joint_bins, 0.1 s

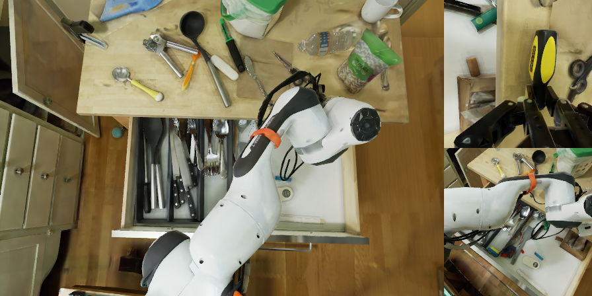R joints -29 60 -13 -49 36 123 34, 745 -445 241, 42 10 -90, 90 7 43, 21. Camera 412 -212 1127, 19 2 -98, 10 -100 0

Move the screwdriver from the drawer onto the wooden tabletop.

128 127 128 127 128 129 128 14
